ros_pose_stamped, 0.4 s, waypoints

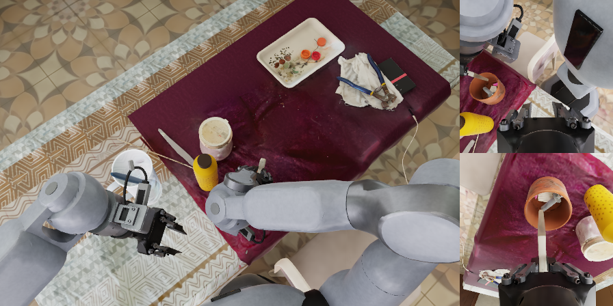R 378 -185 220, 42 -40 -81, 63 77 -5, 14. L 246 58 318, -24 -41 -88, -84 54 -2, 39. Camera 99 -5 1158, 35 -12 -93, -32 -95 0
right_pose: {position: {x: 0.3783, y: -0.1849, z: 0.2196}, orientation: {x: 0.311, y: 0.899, z: -0.126, w: 0.280}}
right_gripper: {position: 0.0137}
left_pose: {position: {x: 0.2464, y: 0.0578, z: 0.3178}, orientation: {x: 0.463, y: -0.852, z: 0.126, w: 0.209}}
left_gripper: {position: 0.0387}

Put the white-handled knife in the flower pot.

right_pose: {position: {x: 0.3766, y: -0.1844, z: 0.1846}, orientation: {x: 0.312, y: 0.900, z: -0.126, w: 0.276}}
right_gripper: {position: 0.0000}
left_gripper: {position: 0.0379}
